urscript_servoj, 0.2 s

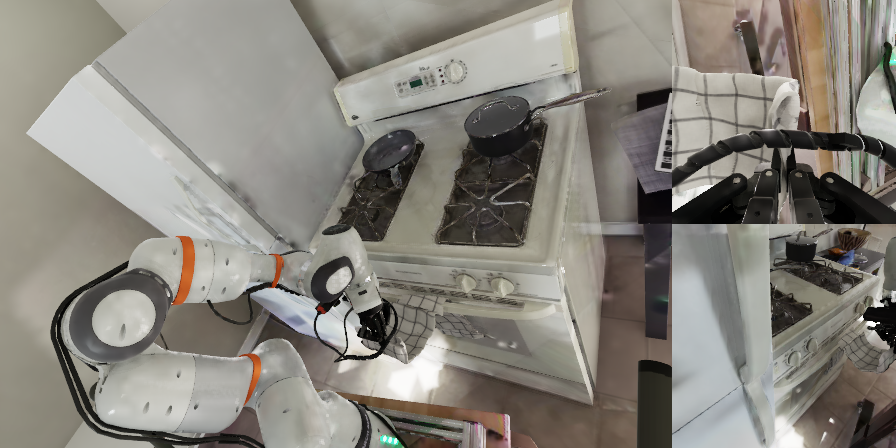R joints -45 -21 43 -168 20 129 78, 225 -25 -51, -35 6 -93, -92 17 36, 6. Camera -97 -489 735, 58 57 -59, 26 -81 -53
servoj([-0.7777, -0.3698, 0.7563, -2.9390, 0.3404, 2.2602, 1.3687])
rq_move(237)

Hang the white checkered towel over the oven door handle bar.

servoj([-0.9625, 0.0843, 0.8013, -2.9035, -0.1171, 2.6399, 1.7095])
rq_move(255)
